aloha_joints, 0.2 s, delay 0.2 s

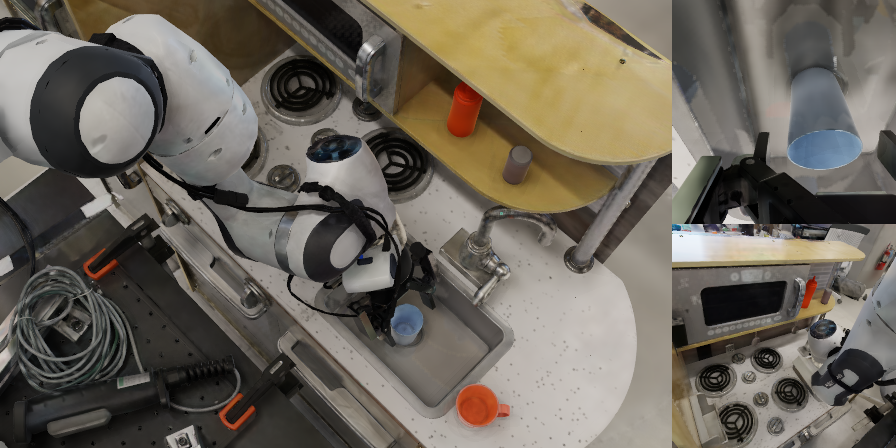R joints 24 73 -29 -102 -1 165 104, 569 -143 -10, 1 -47 -88, 100 1 0, 78. Camera 229 -361 1155, 29 32 -90, 74 -67 0
[0.424, 1.280, -0.512, -1.775, -0.018, 2.883, 1.821, 0.89]

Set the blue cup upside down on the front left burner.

[0.424, 1.272, -0.510, -1.780, -0.018, 2.874, 1.814, 0.43]
